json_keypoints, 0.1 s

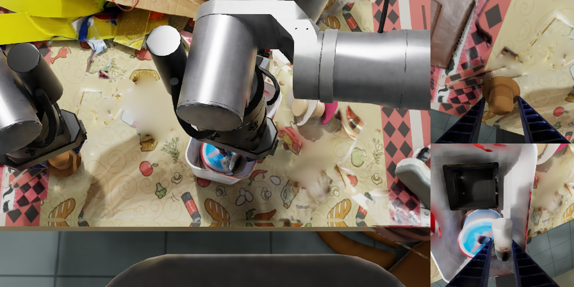R 308 -65 99, -6 -16 -99, -35 -92 17, 29. L 316 219 43, -1 0 -100, 42 -91 0, 50. Camera 148 1 858, 23 -4 -97, -1 -100 4
{"right": {"points": [314.9, -46.3, 217.6, 316.8, -42.9, 95.2, 299.4, -88.0, 103.5]}, "left": {"points": [317.2, 219.4, 163.1, 331.1, 187.5, 43.1, 301.7, 250.7, 43.2]}}

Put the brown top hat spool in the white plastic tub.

{"right": {"points": [315.3, -46.1, 233.4, 316.8, -42.7, 110.9, 299.3, -88.3, 119.4]}, "left": {"points": [309.5, 192.7, 184.9, 315.6, 180.9, 64.9, 303.4, 204.8, 64.9]}}
